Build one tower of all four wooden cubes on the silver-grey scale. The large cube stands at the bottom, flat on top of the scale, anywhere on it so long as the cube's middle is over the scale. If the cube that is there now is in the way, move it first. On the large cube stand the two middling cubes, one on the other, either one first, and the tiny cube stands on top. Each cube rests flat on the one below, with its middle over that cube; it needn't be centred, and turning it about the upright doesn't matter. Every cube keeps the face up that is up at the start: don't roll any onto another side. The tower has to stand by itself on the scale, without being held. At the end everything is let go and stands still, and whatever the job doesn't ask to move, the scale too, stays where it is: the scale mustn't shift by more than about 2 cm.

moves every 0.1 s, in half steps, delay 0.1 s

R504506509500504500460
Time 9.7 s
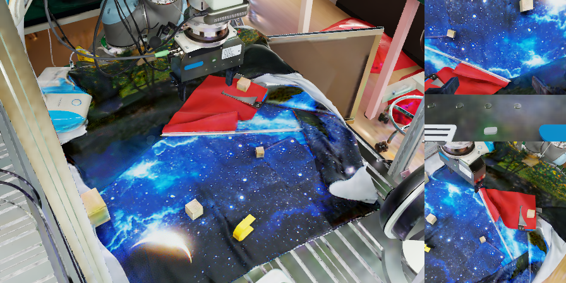C548 R494672440496600499588504547108

R509512518500508500460
R519532546500522500460
R531546572499534498478
R544568604499548498490
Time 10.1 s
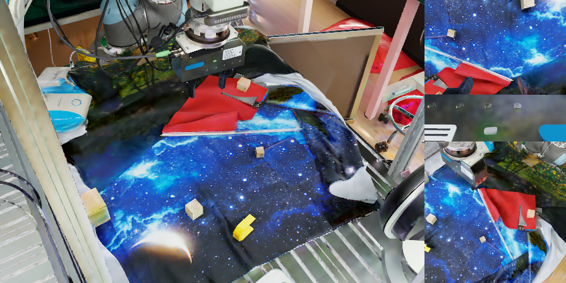C548 R495674443496600499590504543062

R556584630498558497500
R563596647499566496500
R567604659499570496500
R569608665499574496500
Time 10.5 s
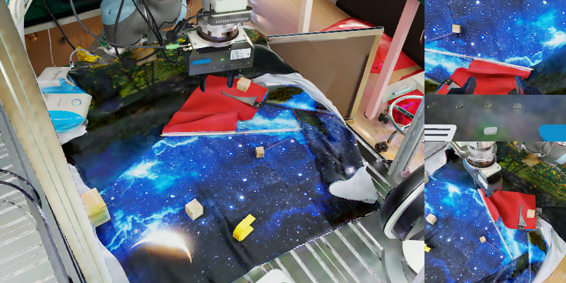C548 R501684457496600499597504522056

R571610667499574496500
R569610668499576496500
R569610668499576496500
R566604660500574497500
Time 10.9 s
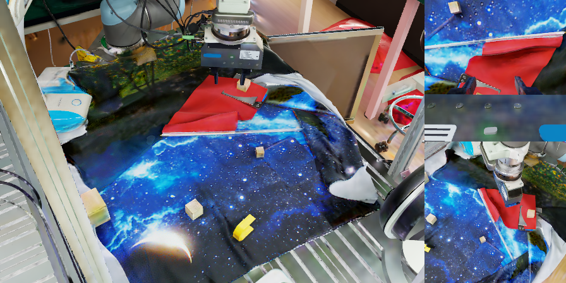C548 R510697476498600500600502491056

R563600653500572497500
R556586633499562498500
R547574614499554498500
R536554586499538498500
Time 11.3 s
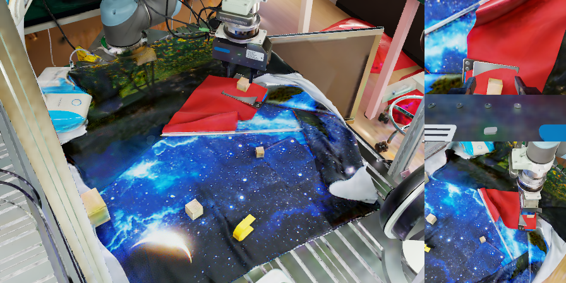C548 R517709494499600501593501462056

R525538561499526498500
R516522538499516498500
R509512523499508498500
R504506512
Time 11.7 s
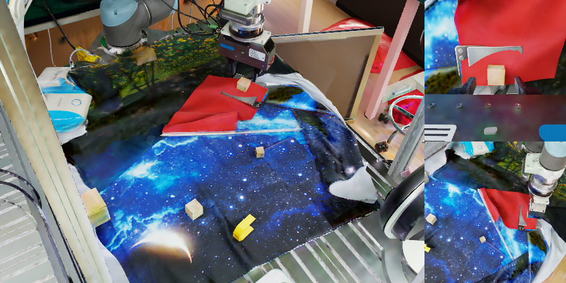C548 R520714502499600500587501451056

R502502506
hold
hold
hold
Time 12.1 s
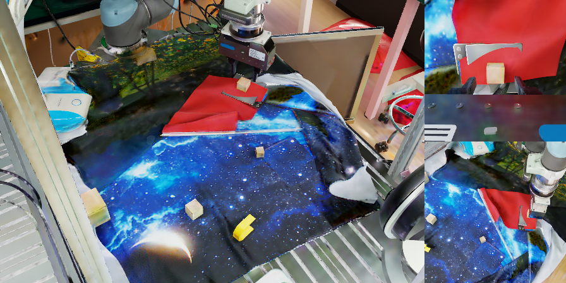C548 R521715504500600500586500450056

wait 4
R500506500
R500512500
R500528500
R498542501
R498550501
R497554500
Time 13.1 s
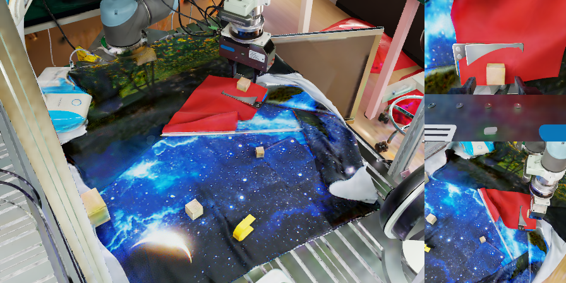C548 R521717504500600500586500450056

R497544500
R497534500
R498522501
R498514501
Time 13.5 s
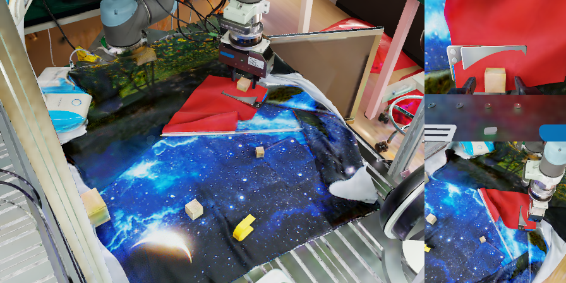C548 R521723504500600500586500450056

R498508501
R497506500
R499504498
hold
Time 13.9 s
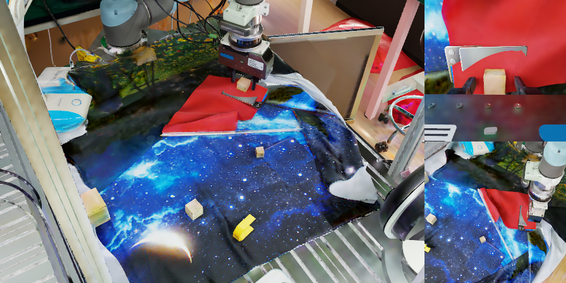C548 R521724504500600500586500450056

hold
hold
hold
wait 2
R500498500500500500460
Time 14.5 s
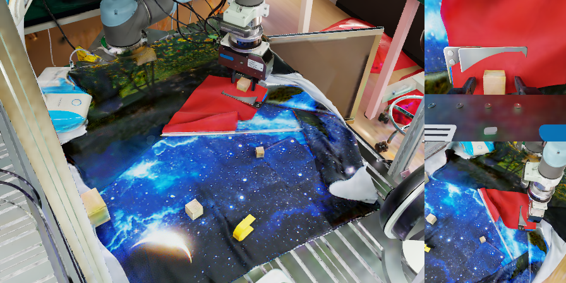C548 R521724504500600500586500450056

R500498500500500500460
R500498500500500500460
R500498500500500500472
R501500502500500500472
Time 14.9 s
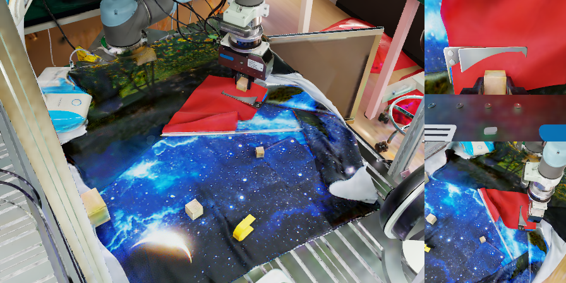C548 R520724504500600500586500450029

R501500502500500500472
R501488502
R500478500
R496450488
R493426473
R481424430
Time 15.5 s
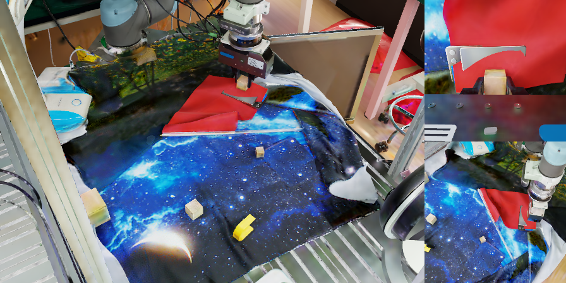C548 R520721504500600500586500450029

R468430389
R458450355
R449470334
R446486322
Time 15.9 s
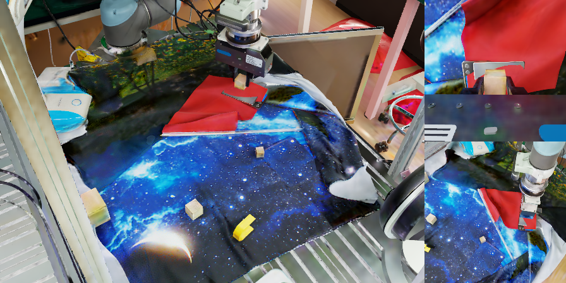C548 R518713492500600500586500450029

R444494315
R444502313
R443508311
R446528326
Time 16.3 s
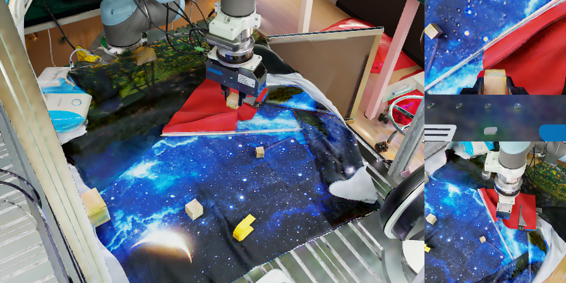C548 R511712471500600500586500450029

R451548340
R464566380
R474580417
R484570452
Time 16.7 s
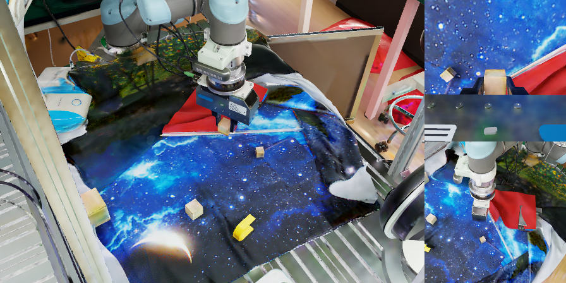C548 R506715453500600500586500450029

R491558474
R494540489
R496526495
R496516498
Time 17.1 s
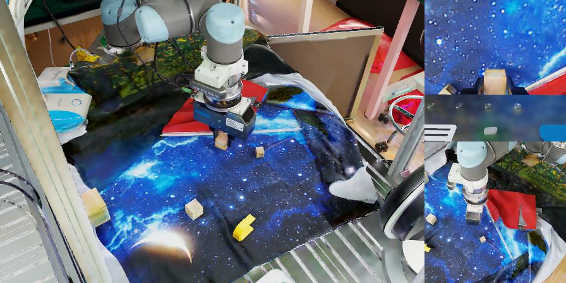C548 R505723447500600500586500450029

R497510500
R498508501
R498506501
R498504501
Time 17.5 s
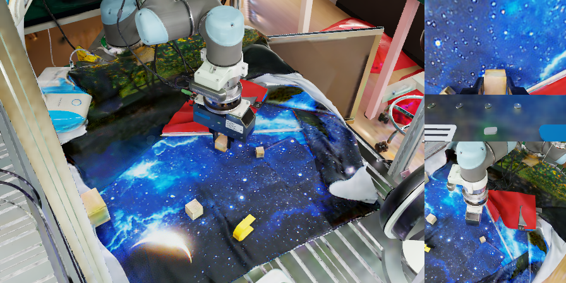C548 R504724447500600500586500450029

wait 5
R500504500
R500510500
R500518500
R500526500
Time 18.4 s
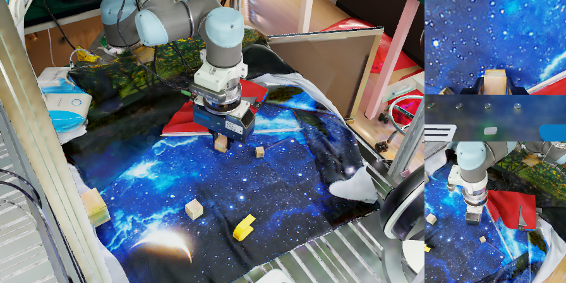C548 R504725447500600500586500450029

R500524500
R500520500
R500514500
R500508500
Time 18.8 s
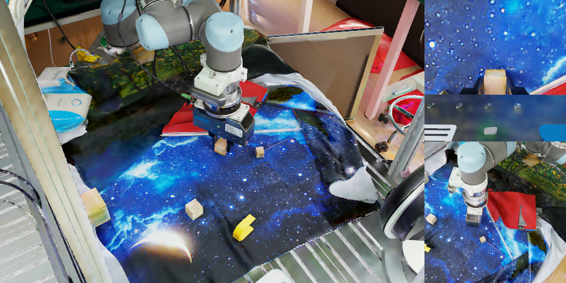C548 R504728447500600500586500450029

R500504500
hold
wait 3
R500500500500500500540
R500500500500500500540
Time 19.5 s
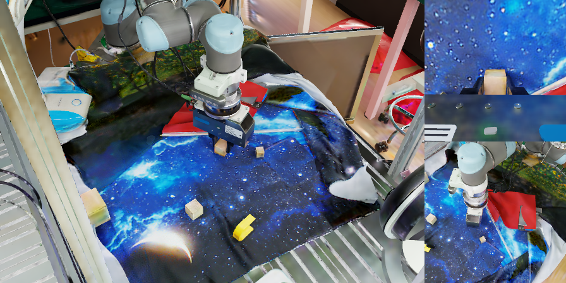C548 R504728447500600500586500450031

R500498500500500500540
R500498500500500500536
R499488498500500500521
R495476496500500500512
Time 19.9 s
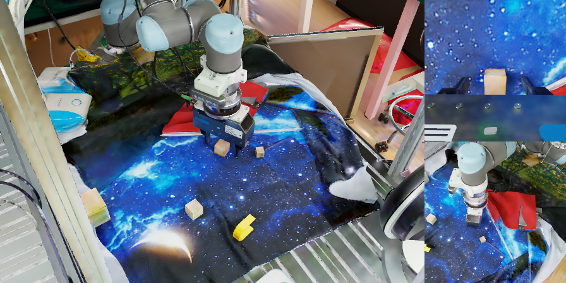C548 R504728447500600500586500450077

R467462479
R440448459498502501500
R401444434495506504500
R370442414490512507500
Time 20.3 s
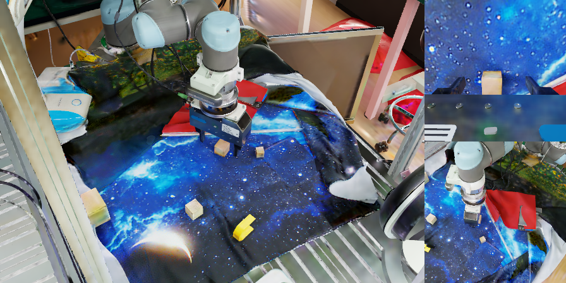C548 R501725445500600500586500449088

R346444399487518512500
R332446390482524516500
R324448386480530520500
R320448384478532521500
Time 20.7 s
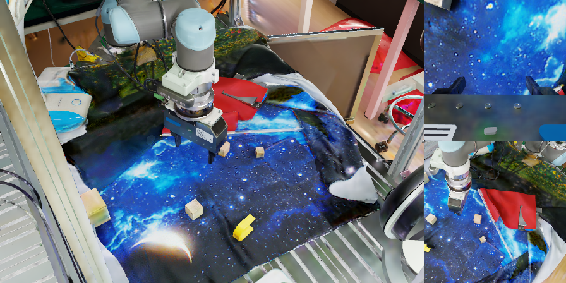C548 R484719434495600496583502444088

R319448382475534521500
R319448382475534521500
R316456382475534521500
R316462382477534522500
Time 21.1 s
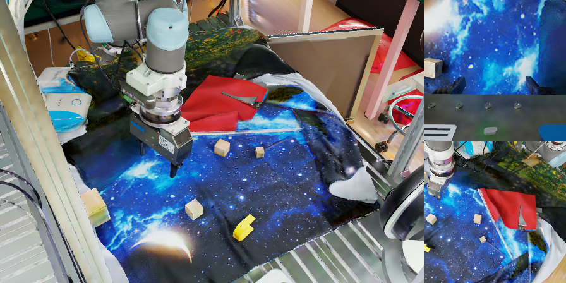C548 R462713420485598488574503433088

R324476386477534522500
R333488392477534522500
R356502405480530520500
R375512418480526517500
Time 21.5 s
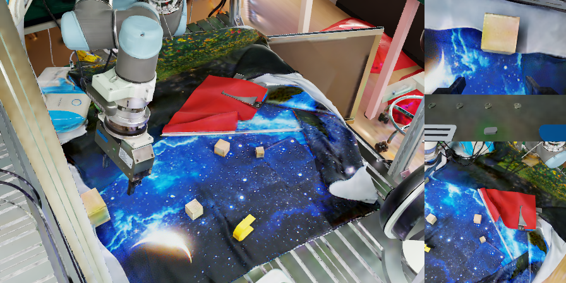C548 R441710407474595481564502423088

R409514440487518512500
R435512456490512507500
R460508472494508505500
R478504484
